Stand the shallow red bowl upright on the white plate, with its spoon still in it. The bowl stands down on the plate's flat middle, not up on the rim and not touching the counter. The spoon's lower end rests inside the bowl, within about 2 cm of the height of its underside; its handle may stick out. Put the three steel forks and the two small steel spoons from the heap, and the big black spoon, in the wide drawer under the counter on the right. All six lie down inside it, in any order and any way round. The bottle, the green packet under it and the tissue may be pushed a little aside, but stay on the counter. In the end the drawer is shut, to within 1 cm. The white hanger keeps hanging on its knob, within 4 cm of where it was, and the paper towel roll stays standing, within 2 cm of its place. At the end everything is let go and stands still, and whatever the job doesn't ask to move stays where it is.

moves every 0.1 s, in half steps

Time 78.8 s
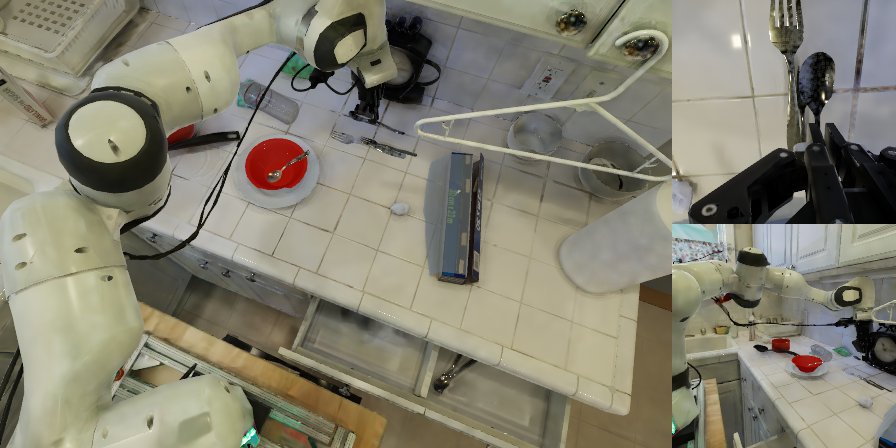C568 R522684393516598492542501591009e433600308

hold
hold
R502504500
R504504500
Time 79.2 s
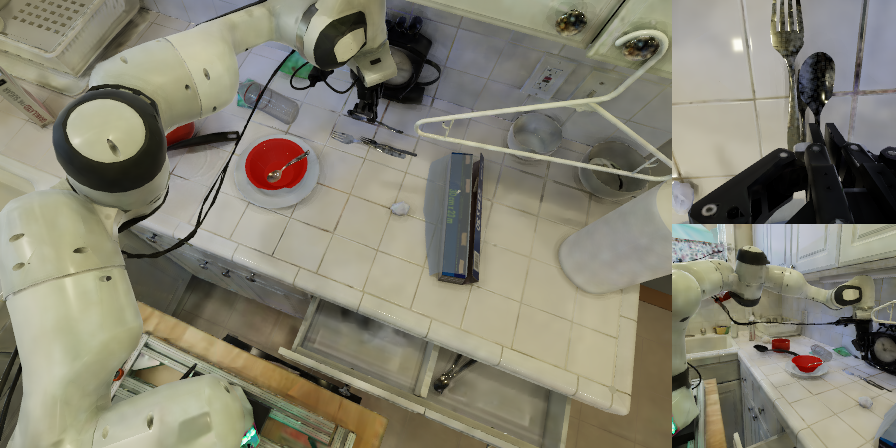C568 R521683393515599492542501591009e433599308

R504504500
R506502501
R506502501
R506502501
R506502501
R504502502
R502502502
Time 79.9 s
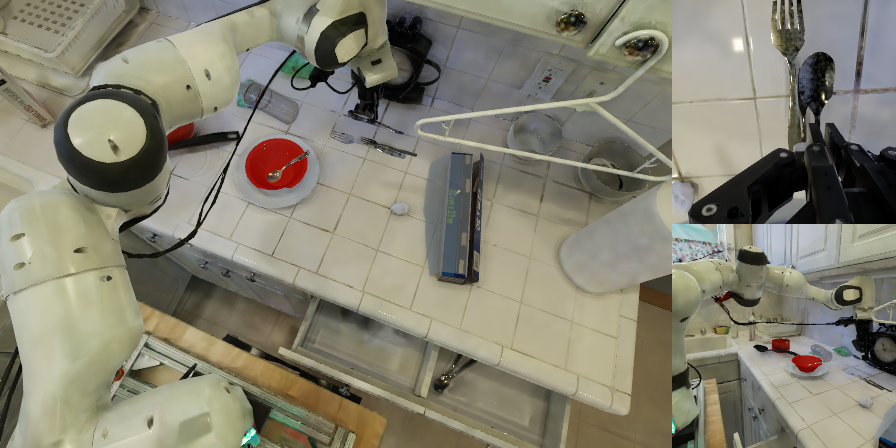C568 R521684392515599492542501591009e433599308

hold
hold
hold
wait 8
R490490463507500493492
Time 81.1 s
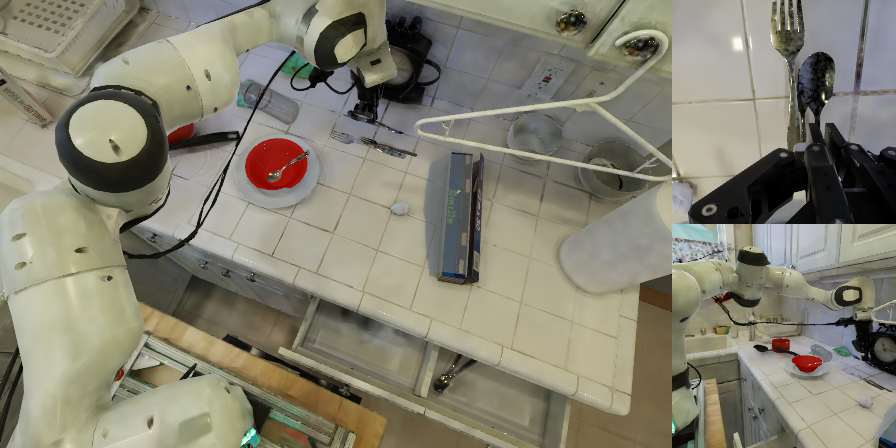C568 R521684393516598492542501591009e432600308

R486490450509500491492
R467482406516498486492
R460484413515498492492
R448478375515496494492
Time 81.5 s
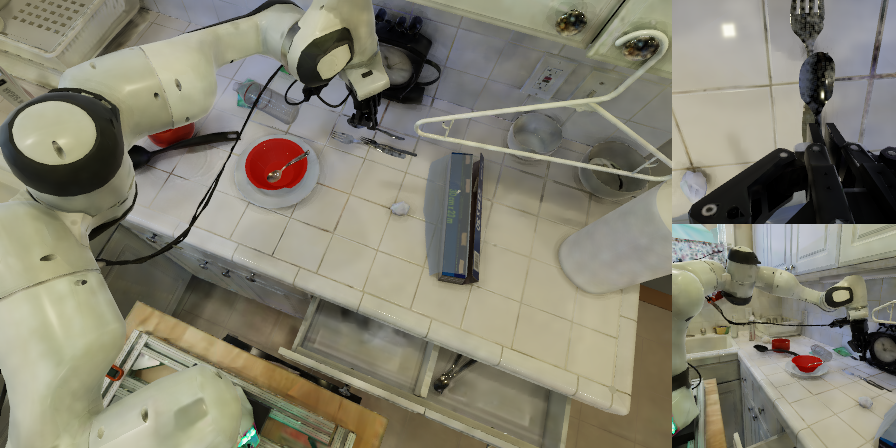C568 R520682385524597496541494591009e420597305

R441474346515494496492
R445472314510490499492
R443474294506488503492
R457480284497488510492
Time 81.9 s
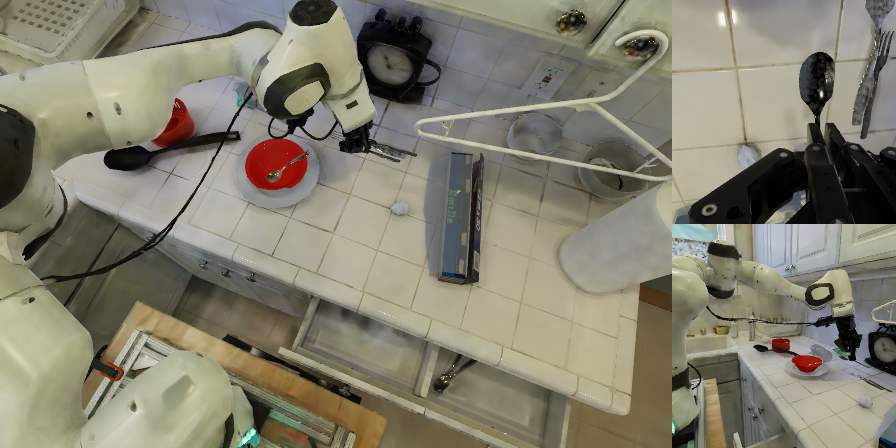C568 R515677364528596498537491592009e403591296

R471488283492488513492
R495496286488488517492
R514500290486488518492
R530504294484490518492
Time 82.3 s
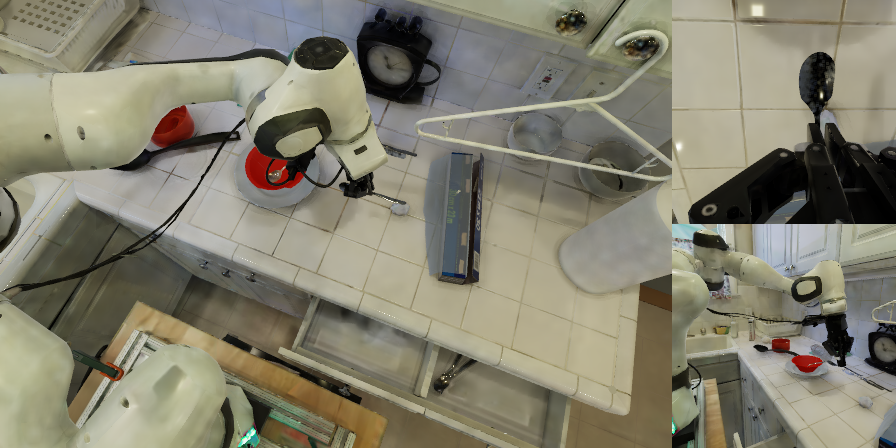C568 R518674335524597492533499594009e398583289

R537506299486490520492
R546508308490490521492
R556510313492492521492
R565512320495492522492
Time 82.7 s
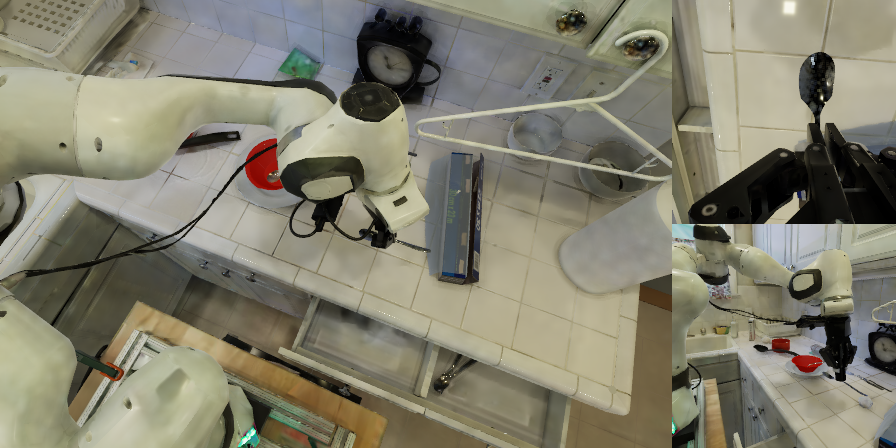C568 R528672309518597486531508595009e404578290

R571512325498492520492
R574514329500492520492
R576514334502492518492
R575514338504492519492
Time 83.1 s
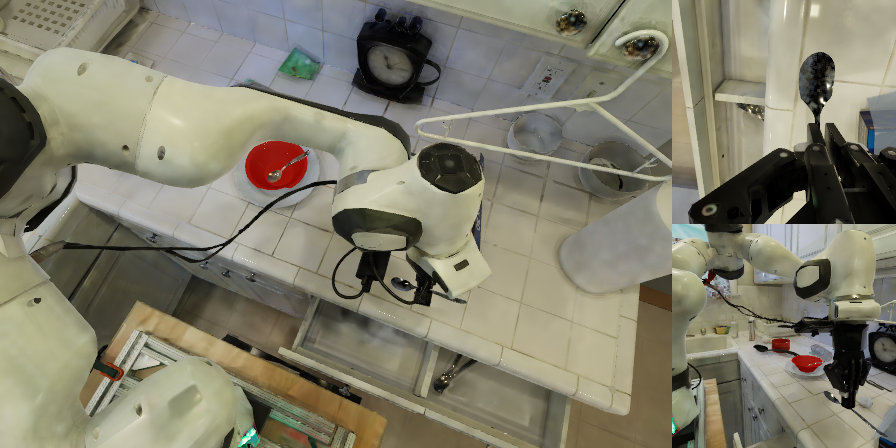C568 R543672284512598484529512595009e421574295

R575516342504492519492
R581522352506492521492e668456495
R588532365510492521492e683464485
R596546382513492526492
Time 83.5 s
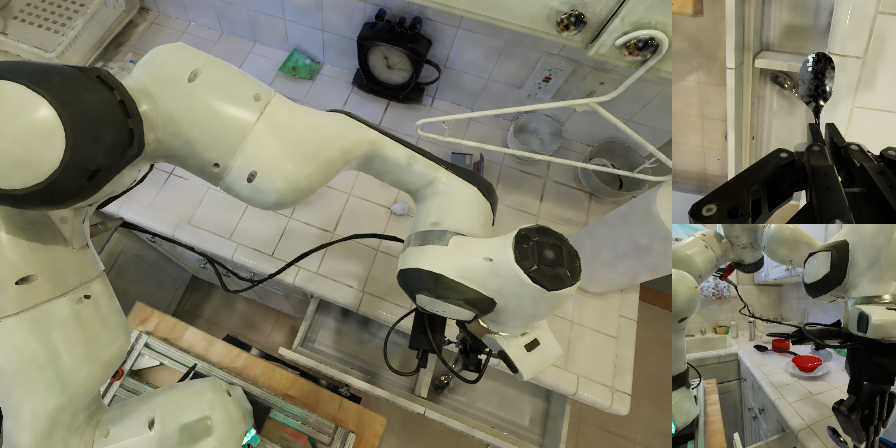C568 R557673260504599485527514595009e445570297

R601558393515492530492
R606564403518492532492
R611564410520492533492
R610568416523492531492
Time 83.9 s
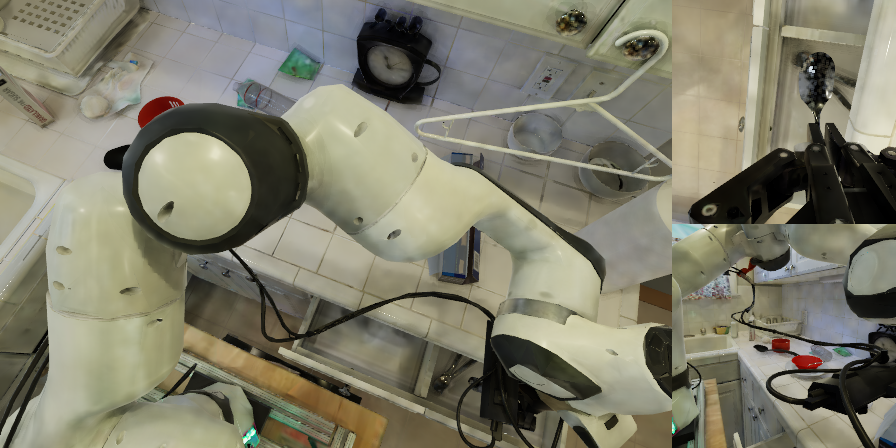C568 R575681242491599492524510596009e477572290

R610572422523490529492
R580596449522484521492
R553624474523480513492
R528644503528476503492
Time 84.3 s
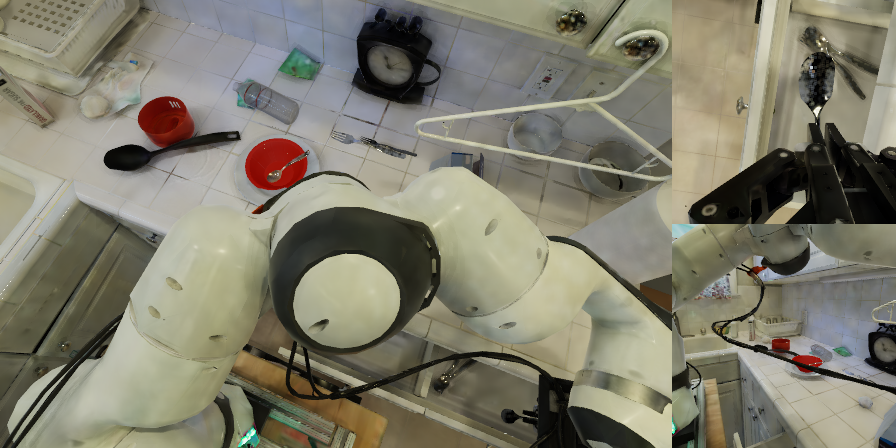C568 R588693231482598504519499598009e500579276

R515652524533472496492
R513640530538468488492
R515624528540466483492
R513602530541464477492
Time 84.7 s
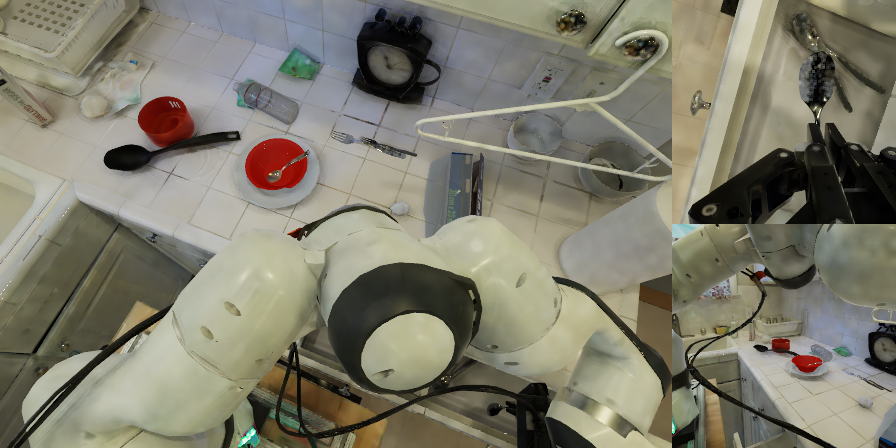C568 R589713234484597520504480598009e509587270

R510584531539464472492
R502570534536460470492
R496562538532458467492
R487556541526456467492
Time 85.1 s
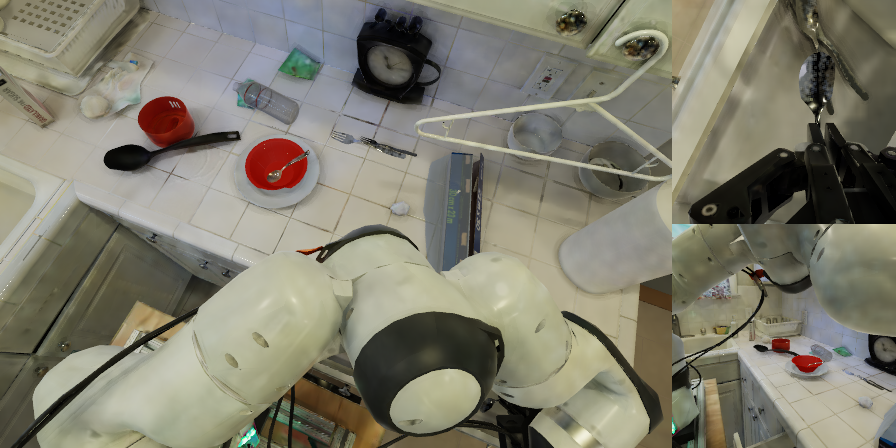C568 R590722238491593536481463591009e513590264

R479556540522454464492
R469554539514452463492
R461556538508452465492
R453556537500450466492
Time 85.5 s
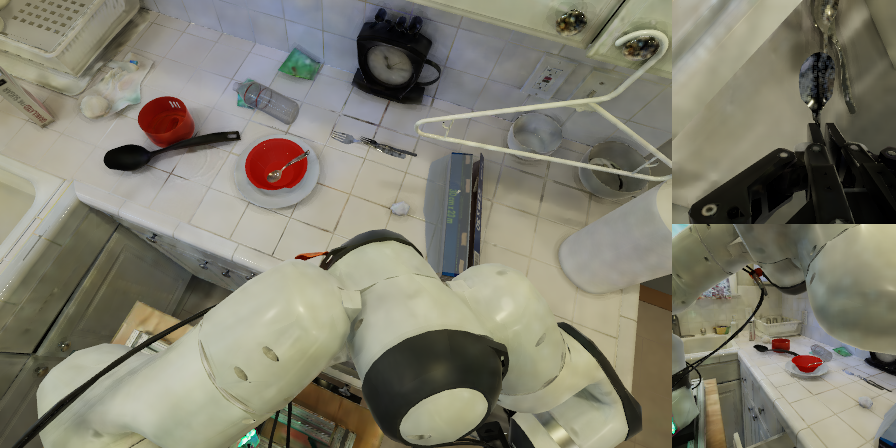C568 R589729243497590543454460579009e514592262

R450558534492450467492
R446562530483452472492
R443564526474452477492
R445560520472460483492
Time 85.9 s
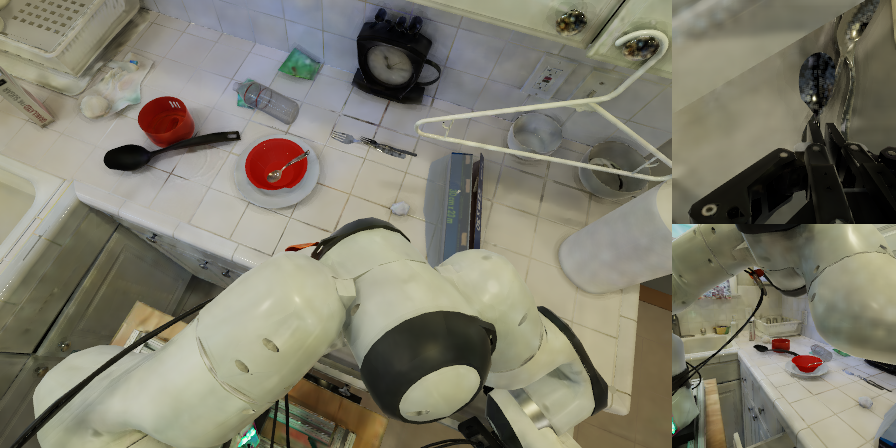C568 R585736247499592538431472567009e513594267

R450556514471466487492
R459544507477476491492
R466534500483482492492
R472522495489490495492
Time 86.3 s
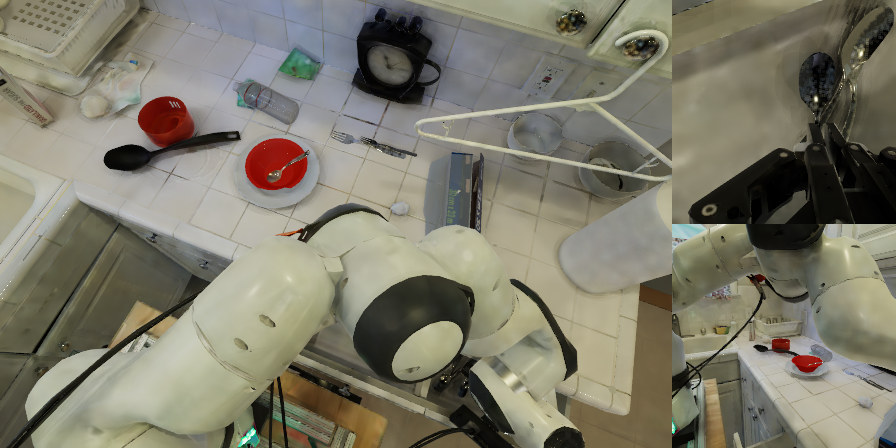C568 R582742250498596529423480560009e510597273

R477514491493494495492
R479510492494496495492
R479508494494498495492
R479508494494498497492
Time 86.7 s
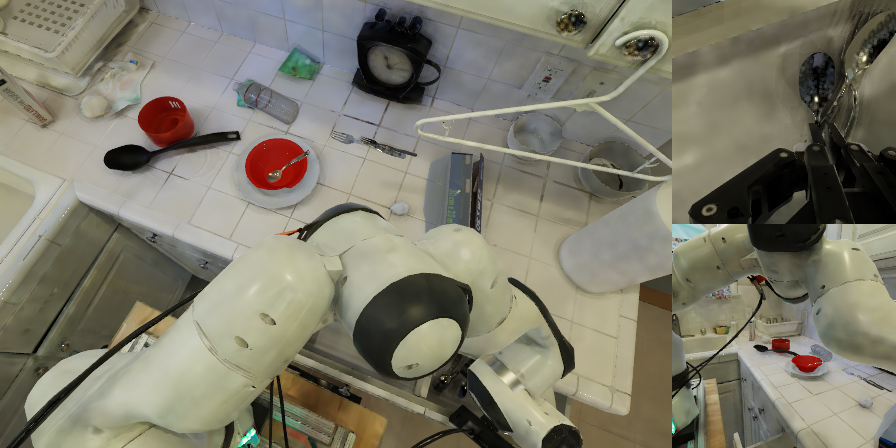C568 R582742250498596528422481559009e510597273

R479508494494498497492
R478508497
R484504500
R490502503
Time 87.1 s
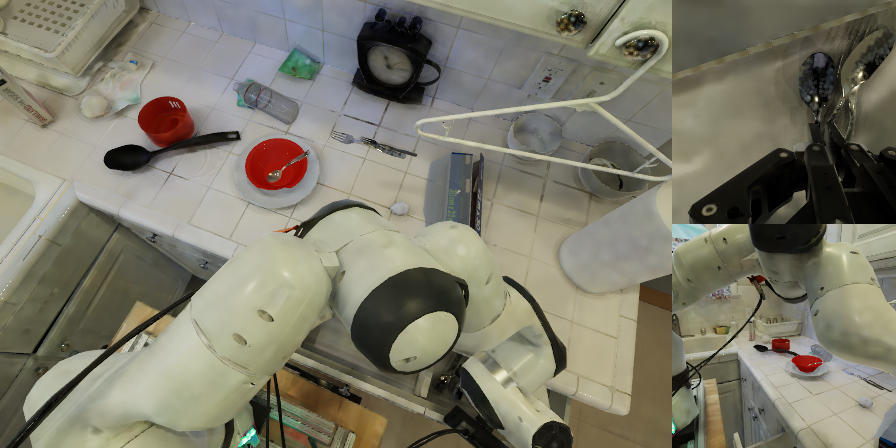C568 R579744249499597526421483559009e509597275

R496498504
R502496502
R504496500
R504496500
R504496500
R504496500
R504496500
R502496500
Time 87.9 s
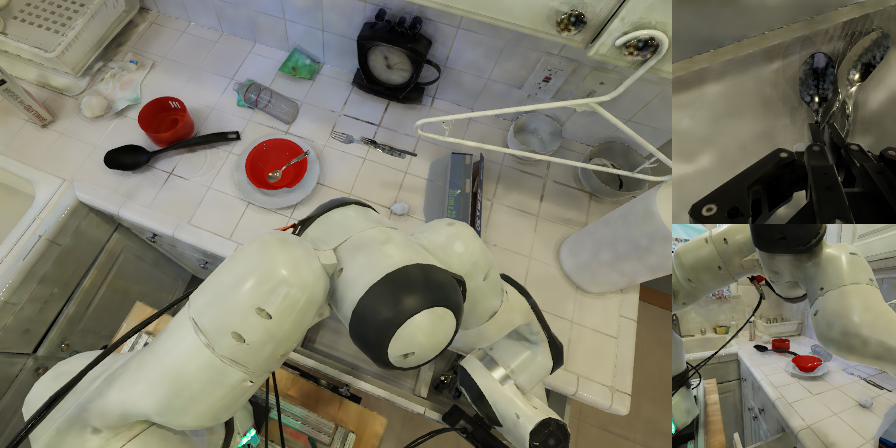C568 R579744249499597525421484559009e508597275

R502496500
hold
hold
hold
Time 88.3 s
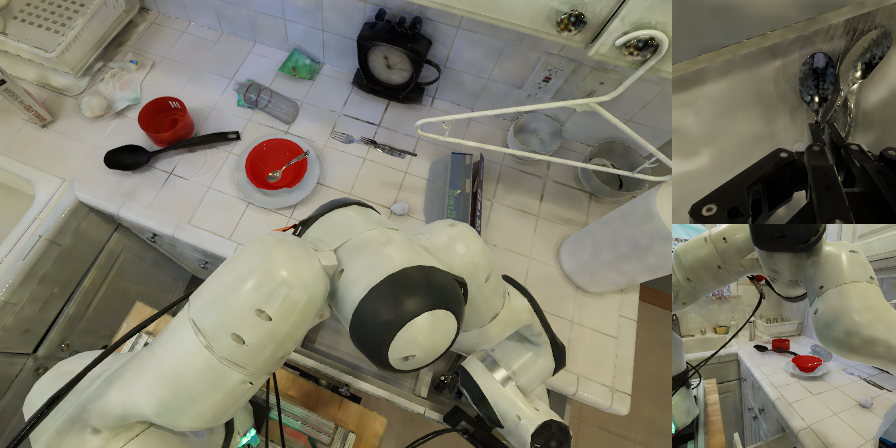C568 R579743249500597526421484559009e508597275

hold
R498502502
R498502502
hold
R498502502502500500514
R498500500500500500510
R498500500500500500509
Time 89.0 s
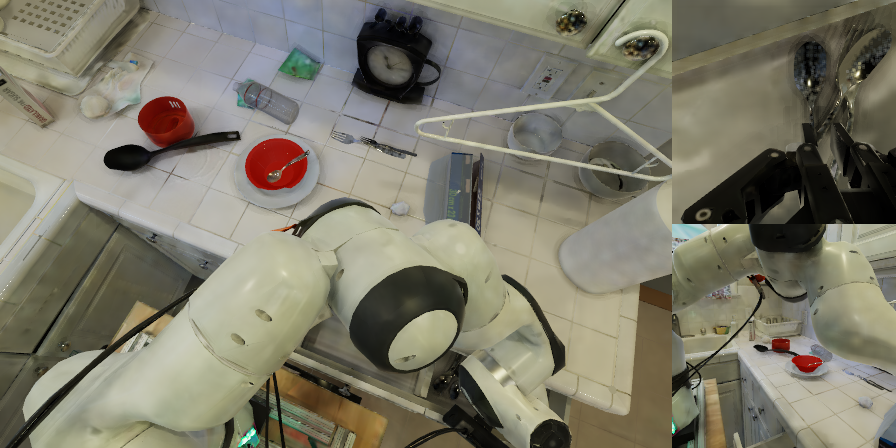C568 R579743249499597526421484559018e508596275

hold
R493466491501504506500
R488434482502506514500
R481394474496514518500
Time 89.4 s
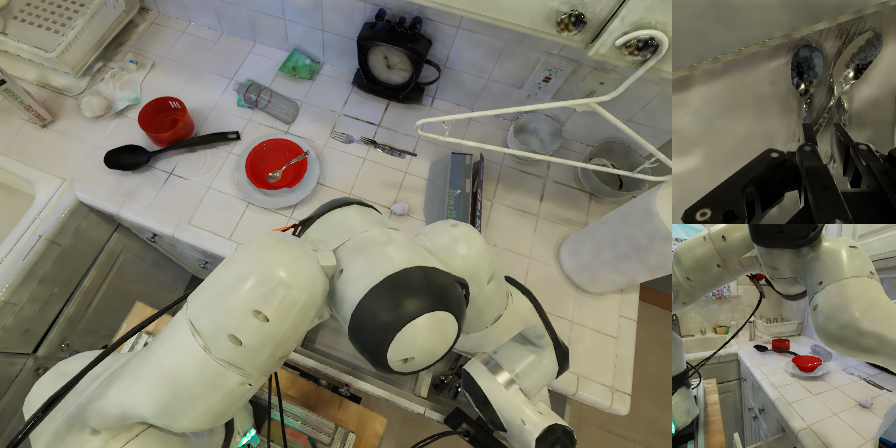C568 R578740248497596526422481559018e508594275

R477364471490522521500
R466342480474536517500
R457330491460546516500
R445326502450554512500
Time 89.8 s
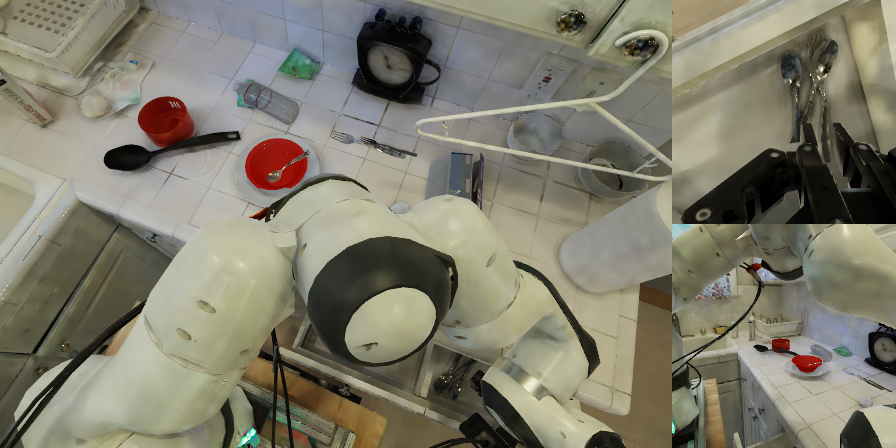C568 R577718242493598517433483572018e500581277

R443328505445556510500
R433334518443558504500
R426340530446560500500
R410366564457556491500
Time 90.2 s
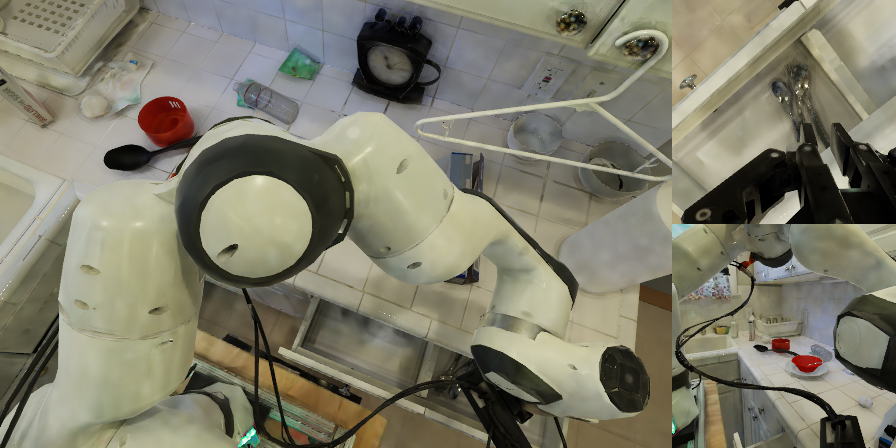C568 R568694246491599493454502589018e477571288

R399388591466550484500
R390414614472544481500
R387428624476540477500
R390440630483538476500
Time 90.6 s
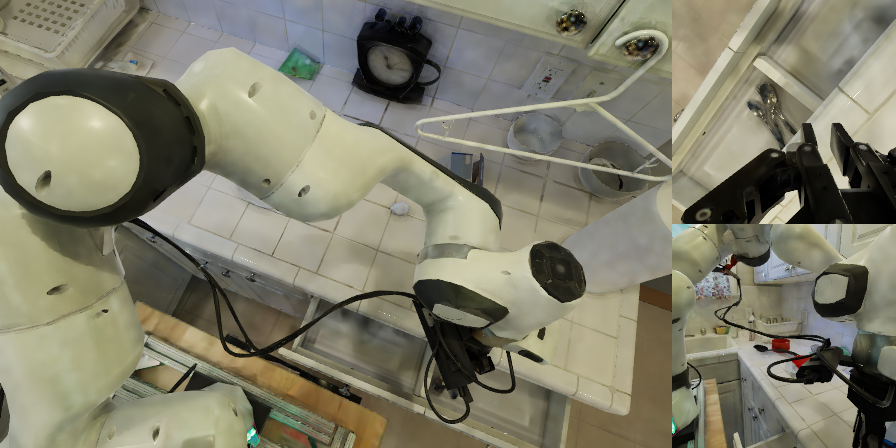C568 R552683265496599484473514595018e449566294

R397446629487536474500
R402456630491534473500e309542500
R408464632495532471500e320554493
R413474639499532470500
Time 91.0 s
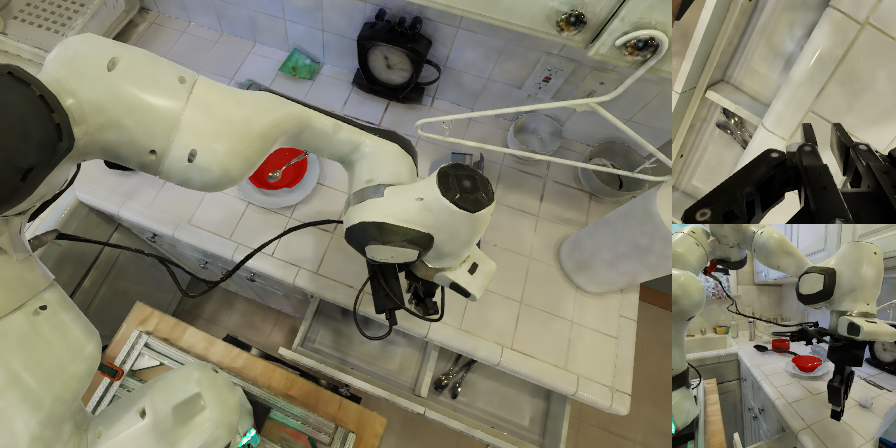C568 R536679284500599483486517598018e427567293

R415480641501532470500
R421484648505532470500
R426486655507532471500
R439488664509532475500
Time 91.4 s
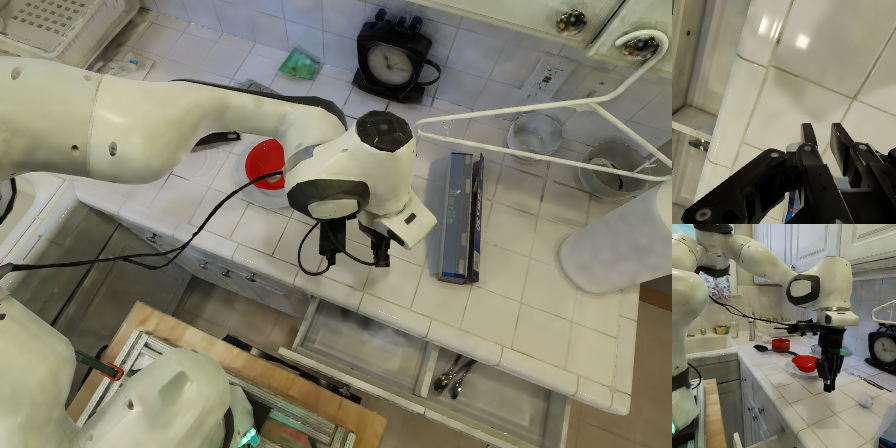C568 R520680308509599486502513599018e406573289

R448490675509532477500
R463494685508532481500
R474496692510534485500
R483498697510534487500
